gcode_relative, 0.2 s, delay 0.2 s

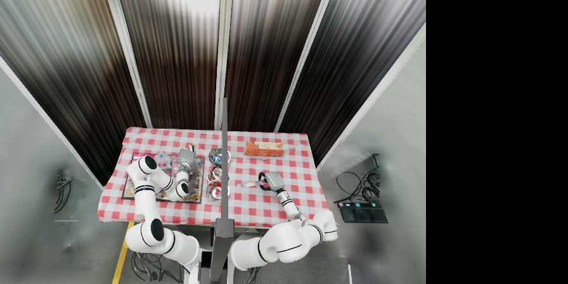R 414 -227 75, 7 74 -67, 89 26 37, 24, tips -22 99 110, -39 119 135, -35 88 77, -47 85 61, -66 89 51. L 465 172 123, 5 -8 -100, 99 -12 6, 97, tips 9 74 136, 22 157 141, 29 86 94, 42 85 73, 60 88 60. Camera -195 20 1352, 56 2 -83, 7 -100 2

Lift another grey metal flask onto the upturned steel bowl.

T1 G91 G1 X0.0 Y0.0 Z0.0 A0.0 B0.0 C0.0 S0.0
T2 G91 G1 X-12.0 Y1.2 Z0.2 A1.3 B-1.2 C-7.6 S103.0
